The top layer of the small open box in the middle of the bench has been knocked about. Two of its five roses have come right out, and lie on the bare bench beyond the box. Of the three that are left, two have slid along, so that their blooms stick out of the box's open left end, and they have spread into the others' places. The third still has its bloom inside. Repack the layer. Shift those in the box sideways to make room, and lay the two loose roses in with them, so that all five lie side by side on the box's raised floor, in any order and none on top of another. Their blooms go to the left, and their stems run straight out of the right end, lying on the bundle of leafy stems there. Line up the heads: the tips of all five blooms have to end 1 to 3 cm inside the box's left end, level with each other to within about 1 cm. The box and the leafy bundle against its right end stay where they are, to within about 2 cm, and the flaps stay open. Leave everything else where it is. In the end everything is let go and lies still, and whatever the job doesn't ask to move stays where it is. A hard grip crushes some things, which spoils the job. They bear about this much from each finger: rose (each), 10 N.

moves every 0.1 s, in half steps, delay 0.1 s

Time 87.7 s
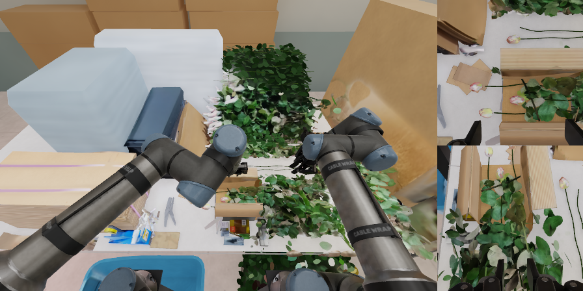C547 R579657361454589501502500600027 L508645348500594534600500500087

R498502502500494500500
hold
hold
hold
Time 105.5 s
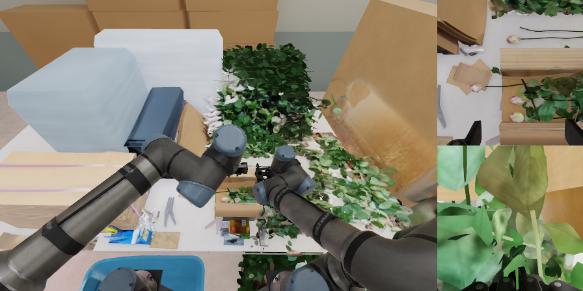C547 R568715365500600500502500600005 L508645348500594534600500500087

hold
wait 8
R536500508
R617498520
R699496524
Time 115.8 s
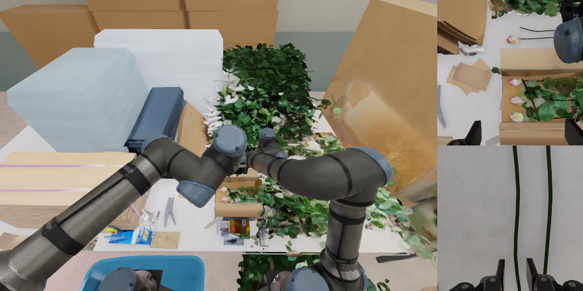C547 R565735415500600500502500600025 L508645348500594534600500500087

hold
hold
R500502500500502500480
R500502500500502500480
R500502500500500500480
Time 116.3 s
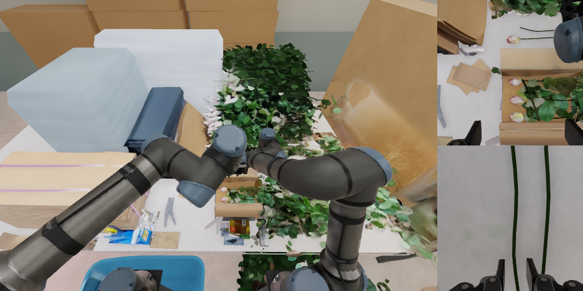C547 R565735415500600500502500600025 L508645348500594534600500500087

hold
R500502498500500500493
hold
hold
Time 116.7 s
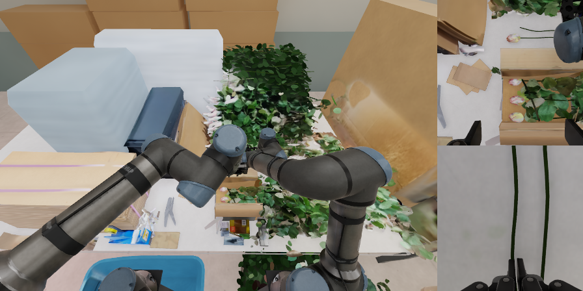C547 R564735415500600500503500600005 L508645348500594534600500500087

hold
hold
hold
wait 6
R500498502500500500514
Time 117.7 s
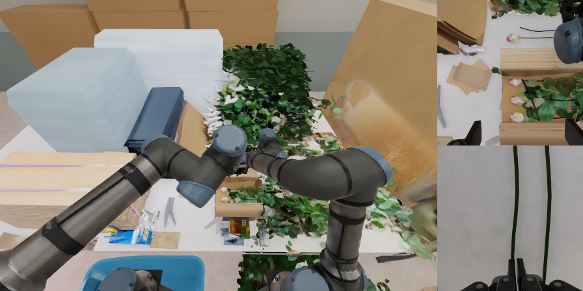C547 R565735415500600500503500600005 L508645348500594534600500500087

R500498502500500500507
R500498502500500500507
R500498502500500500507
R500498502500500500495
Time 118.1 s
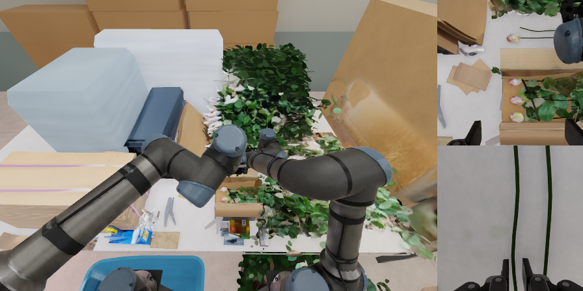C547 R565735415500600500503500600013 L508645348500594534600500500087

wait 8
R500504500
R500506500
R500506500
R500506500
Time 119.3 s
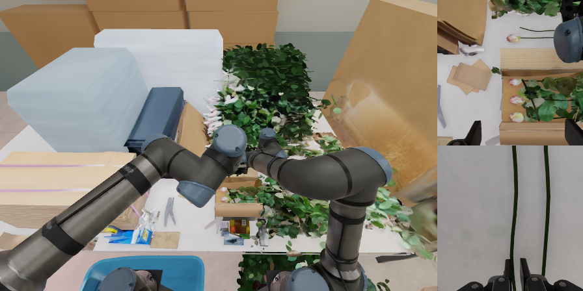C547 R565735415500600500503500600012 L508645348500594534600500500087

R500506498
R500504498
R500504498
R500504498
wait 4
R500500498500500500494
R500500498500500500494
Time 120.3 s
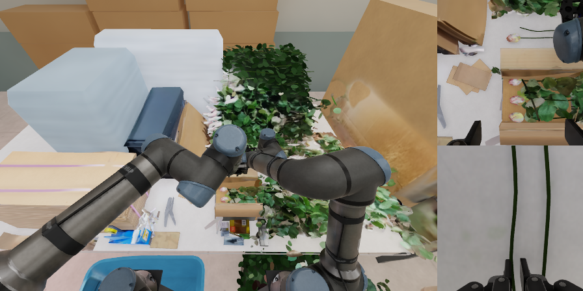C547 R565736415500600500503500600012 L508645348500594534600500500087

R500498500500500500494
hold
hold
hold
